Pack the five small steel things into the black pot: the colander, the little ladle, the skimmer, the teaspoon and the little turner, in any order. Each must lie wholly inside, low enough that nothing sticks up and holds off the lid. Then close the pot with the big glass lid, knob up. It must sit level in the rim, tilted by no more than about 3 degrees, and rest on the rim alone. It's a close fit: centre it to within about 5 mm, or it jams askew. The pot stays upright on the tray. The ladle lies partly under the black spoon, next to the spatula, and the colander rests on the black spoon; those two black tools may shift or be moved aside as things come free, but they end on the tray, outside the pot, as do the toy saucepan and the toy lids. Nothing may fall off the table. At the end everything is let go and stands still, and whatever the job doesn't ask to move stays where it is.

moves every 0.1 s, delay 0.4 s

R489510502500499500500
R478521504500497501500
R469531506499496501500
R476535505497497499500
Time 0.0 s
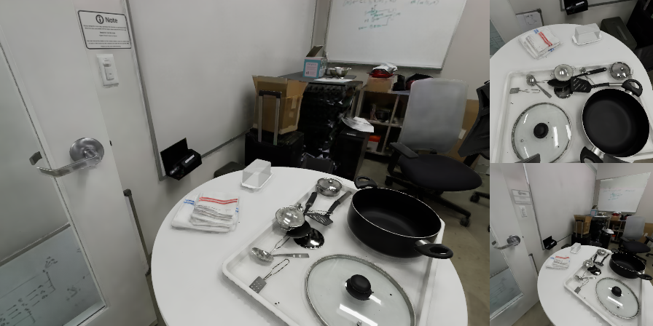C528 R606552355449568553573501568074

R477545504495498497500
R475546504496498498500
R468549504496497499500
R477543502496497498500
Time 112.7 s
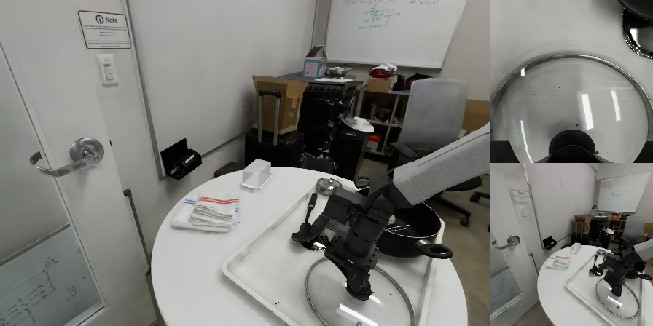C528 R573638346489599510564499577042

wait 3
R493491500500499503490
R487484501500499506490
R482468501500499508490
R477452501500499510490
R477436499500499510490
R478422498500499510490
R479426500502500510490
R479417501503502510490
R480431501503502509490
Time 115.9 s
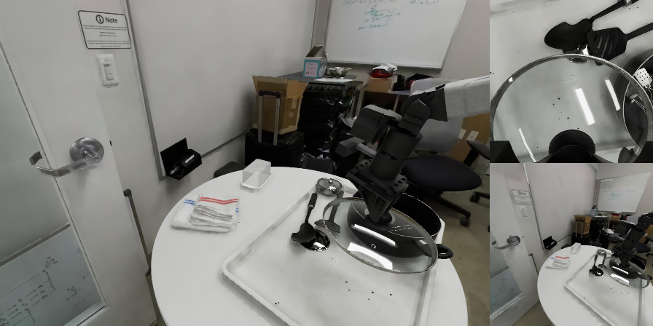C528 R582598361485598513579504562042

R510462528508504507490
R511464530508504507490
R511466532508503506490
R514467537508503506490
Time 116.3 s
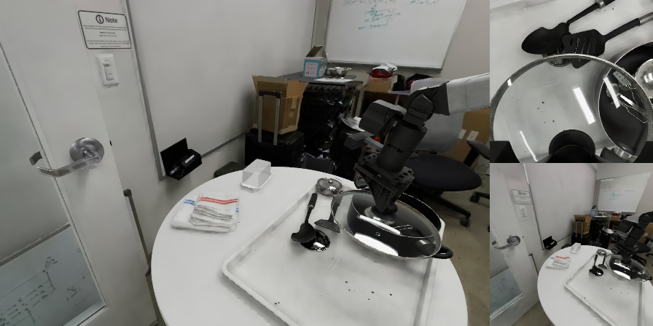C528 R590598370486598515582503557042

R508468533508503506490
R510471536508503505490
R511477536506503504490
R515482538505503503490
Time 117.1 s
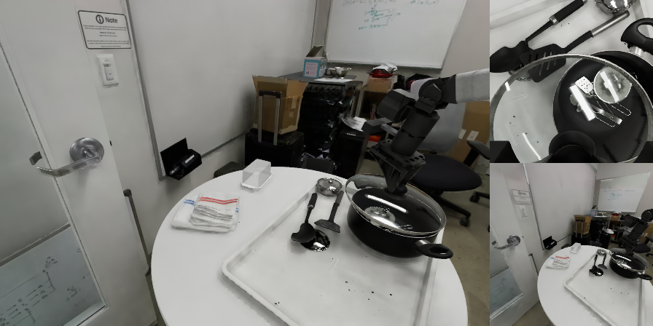C528 R605595387487597521587501549042

R509484525503502502490
R508483522503502502490
R501481515503501502490
R497484509503500502490
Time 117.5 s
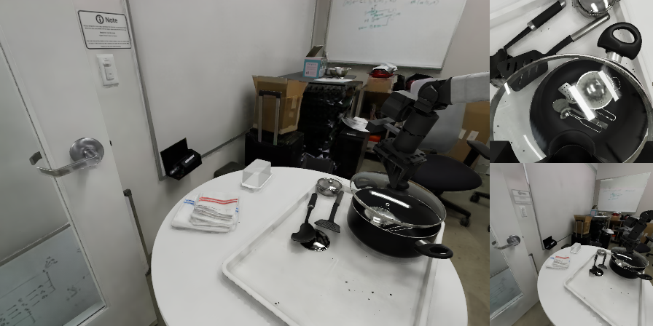C528 R612598396489597521589500545042

R495487506503500502490
R495489506
R496492506502500502490
R497495507
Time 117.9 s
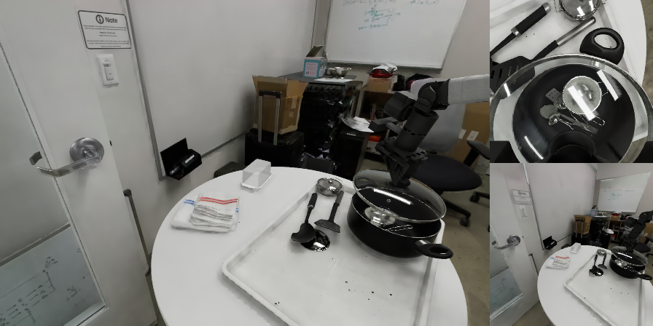C528 R617599401490597521590500543042

R498497507502501501490
R497497508
R496493508503501502490
R495491508504501502490
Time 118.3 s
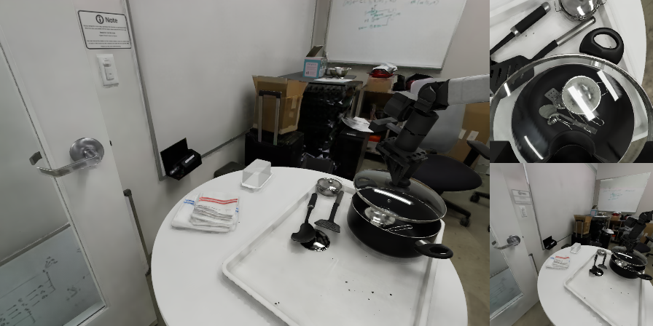C528 R617600401490597521590500544042

R494489508504501502490
R494489507504501502490
R495489507504501502490
R494489507504501502490
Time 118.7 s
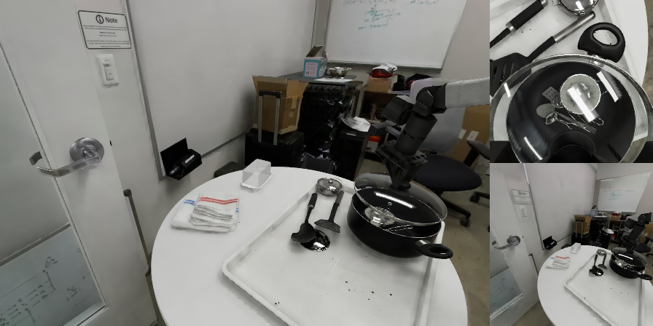C528 R618602401491598519590500544042

R495489507503501502490
R495489506503501502490
R495489506503501502490
R496490505503501502490
R497492503
R497494502
R498494501
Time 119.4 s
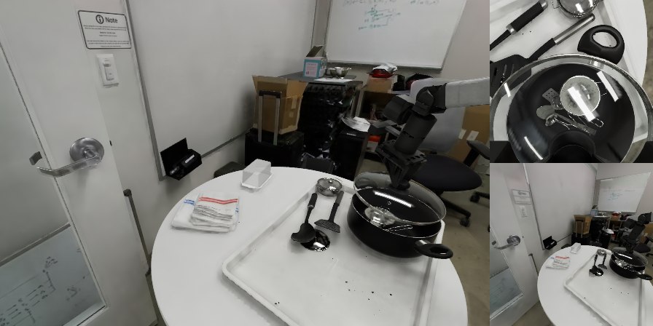C528 R618602402491597520590500544042

R498494501
R498495501
R498495501
R499498502
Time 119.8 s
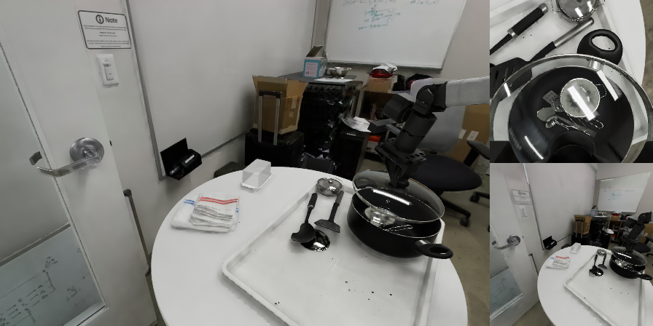C528 R617601403490597522590500543042

R500501502
R500502502
R500505500
R500508499
R501510497
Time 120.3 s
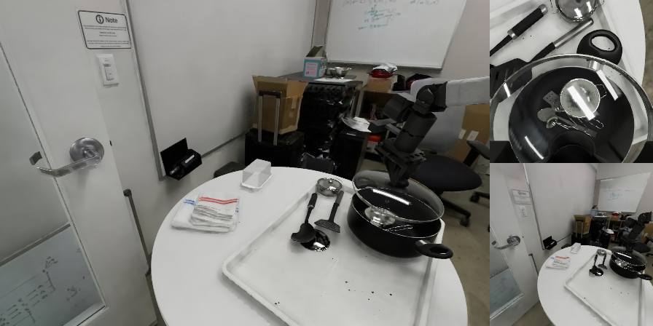C528 R617601403490597522591500542042

R502513495
R503516494
R503517493497499498490
R504518493497499498490
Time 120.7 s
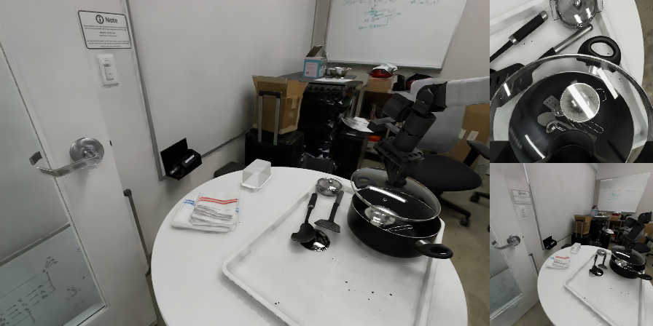C528 R616601405489596524591500542042

R504519493497499498490
R504521492497499498490
R505522489496499498490
R506522488496499498490
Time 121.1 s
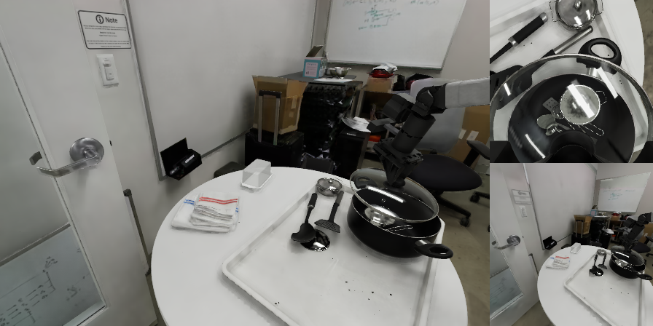C528 R616602405488596525591500542042

R507519488497499498490
R506517488497499498490
R506514488
R505510490
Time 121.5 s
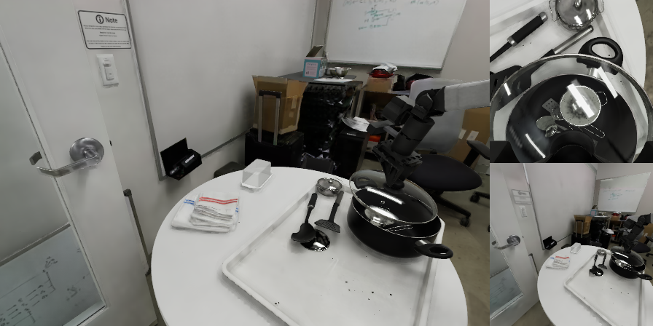C528 R616604405488596525591500542042

R505509490
R506506490
R505504490
R505502491
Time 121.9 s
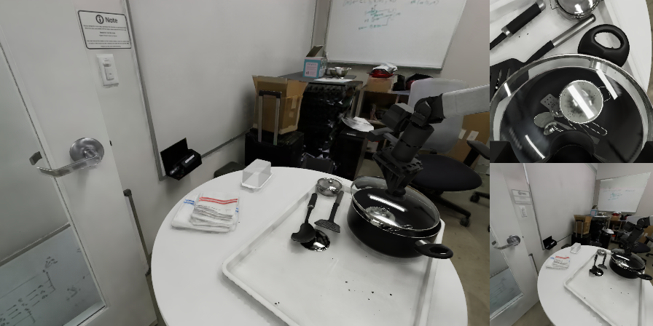C528 R617608402489597523591500542042

R504500491
R505502491
R505505492
R505509492
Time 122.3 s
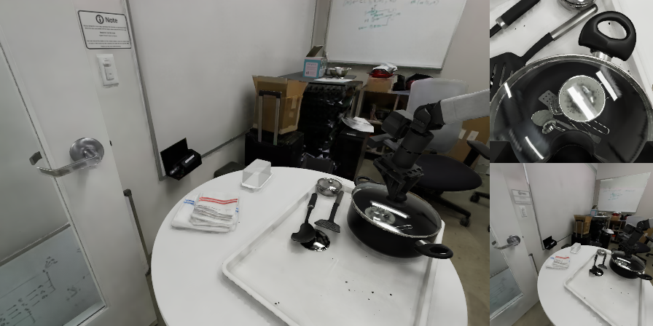C528 R618612401490597522591500542042

R504510492
R504512492
R504514491
R505515491
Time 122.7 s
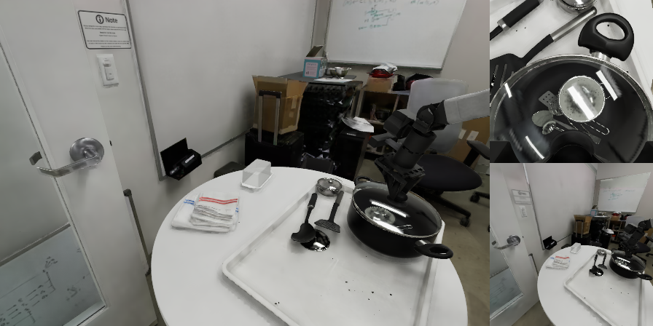C528 R618612400489597524591500542042

R505517491
R505519491
R505519490
R504518490497499499490
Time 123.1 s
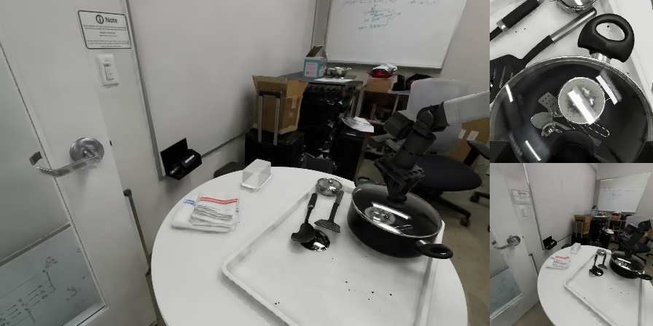C528 R618613401489596524591500542042

R505517490497499499490
R505516489497499499490
R504515489497499498490
R505515489496499498490
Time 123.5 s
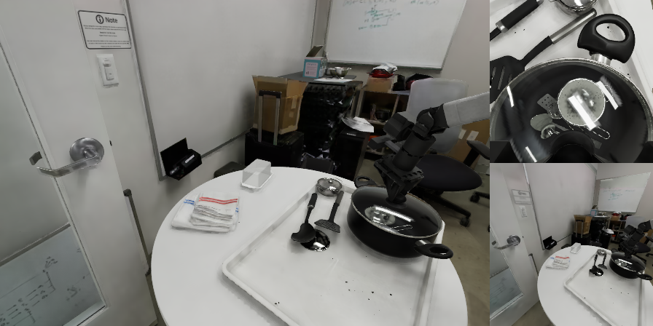C528 R618614401489596525591500542042

R505514489496499498490
R506513489496499498490
R505513489495499498490
R505513489495499498490
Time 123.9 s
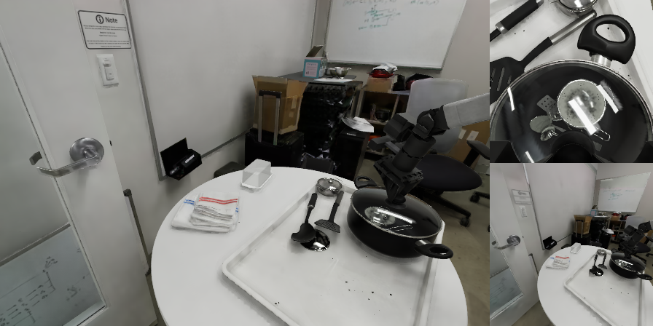C528 R618614401488596526591500542042

R505513489495499498490
R505513489494499497490
R505513489494499497490
R505513489494499497490
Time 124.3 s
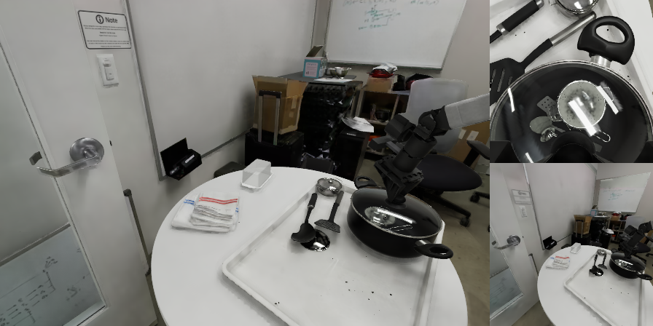C528 R618614401488595528591500542042

R502506495497500499529
R500500500499500500529
R500487500499500500528
R499475500500500500509
R502458494
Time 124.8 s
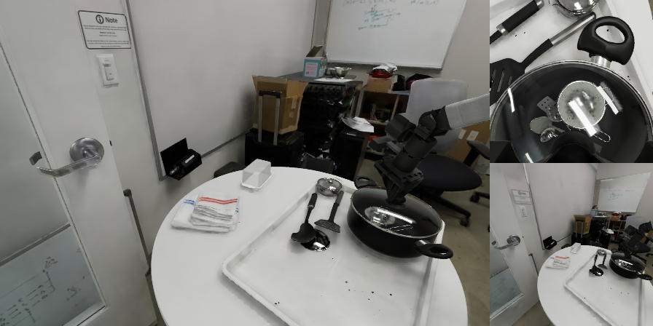C528 R618614401487595528591500542042

R504441491
R507423485505500502500
R504430491507500503500
R509431482506500502500
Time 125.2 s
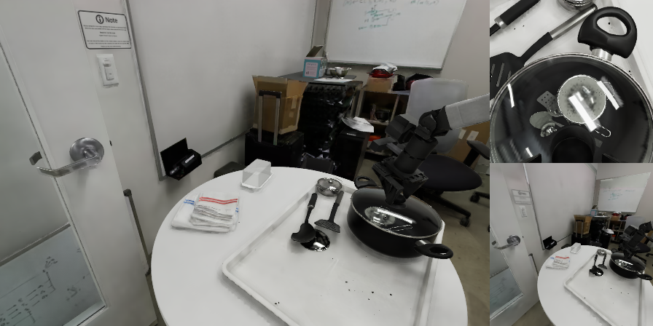C528 R619615399489596524591500542071

R507457485
R507475486
R504484494
R502486498
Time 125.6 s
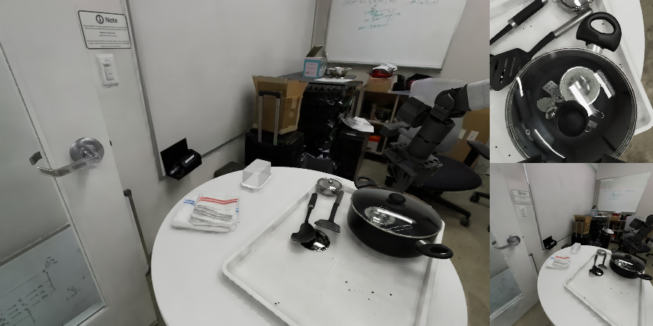C528 R621599395488596526591500542071

R501486500
R500485501
R500486503503500501500
R500489504503500501500
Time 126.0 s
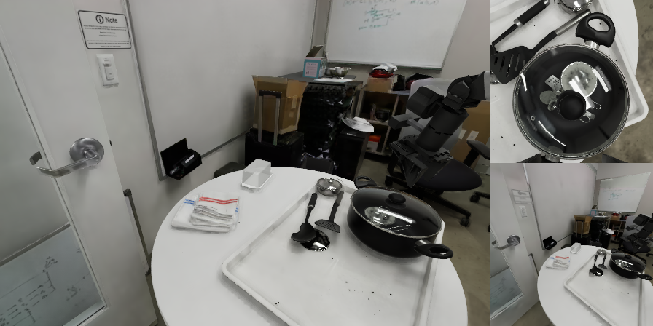C528 R623594391488596525591500542071

R500494504
R499497503
R499498503
R499498503
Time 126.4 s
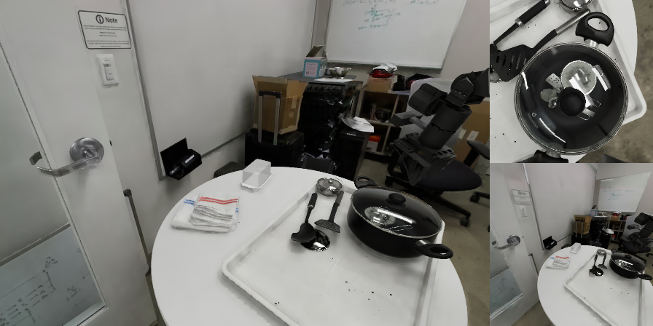C528 R623592391488596526591500542071

R499499503
R499499503
R499499503
R499499503
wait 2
R500502500
R500502499
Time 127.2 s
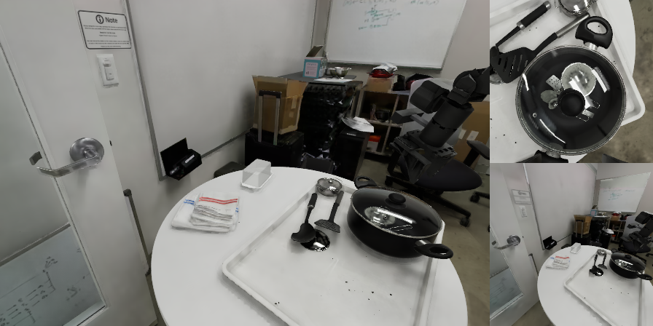C528 R623590391488596527591500542071

R500502499
R500502499
R501502500
R500502500
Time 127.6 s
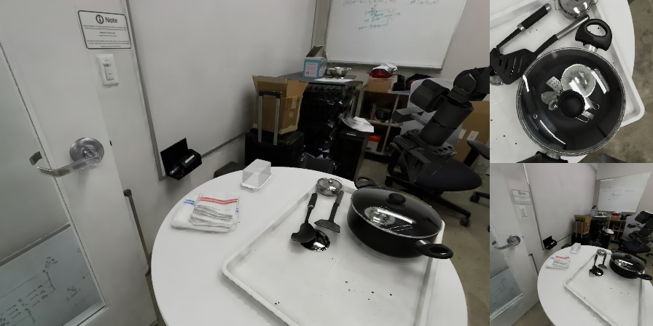C528 R623590392487595527591500542071

R500502499
R500502499
R501502500
R501502500
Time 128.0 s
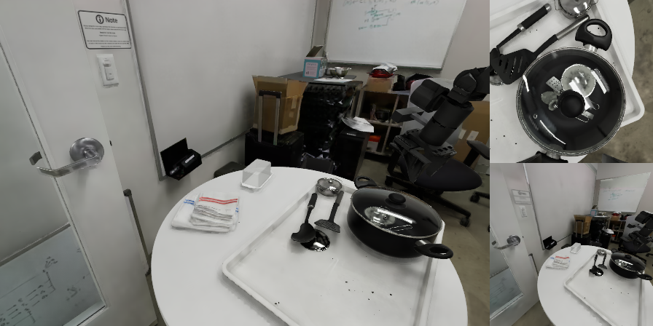C528 R623590392487595527591500543071

R500502499
R500502499
R500502499
hold
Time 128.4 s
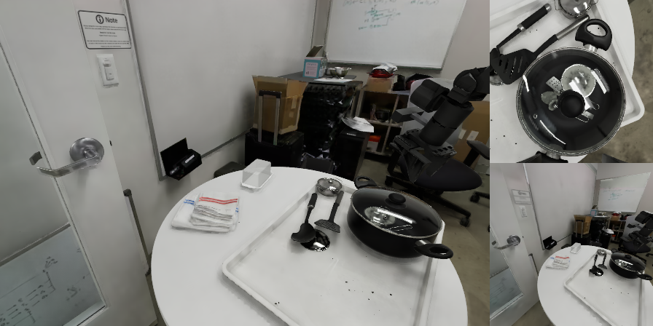C528 R623590392487595527591500543071

hold
hold
hold
hold
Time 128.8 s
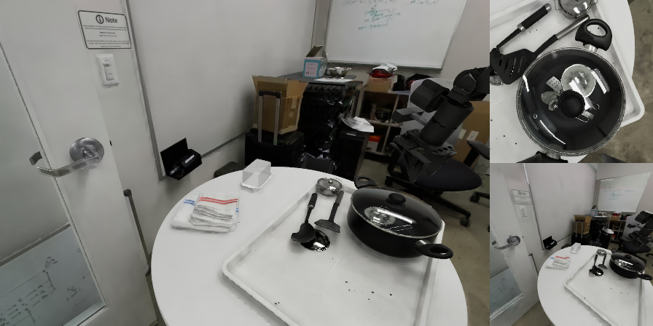C528 R623590392487595527591500543071

done
